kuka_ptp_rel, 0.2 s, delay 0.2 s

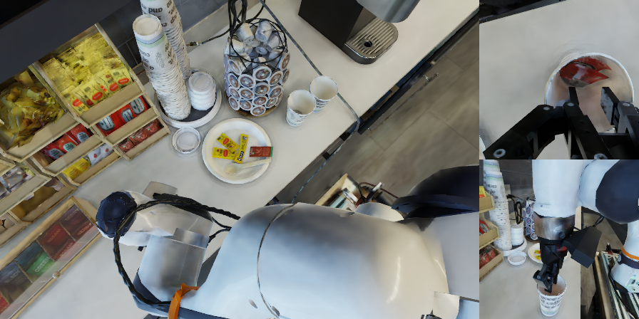R joints 18 -10 20 -151 6 140 47, 332 251 114, -2 0 -100, 25 97 -1, 30. Camera 176 153 882, 23 -21 -95, -68 -74 0

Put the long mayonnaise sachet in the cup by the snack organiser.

PTP_REL {A1 -3.26, A2 -3.36, A3 -5.80, A4 -4.26, A5 1.00, A6 2.29, A7 -5.36}
GRIP(30.6)
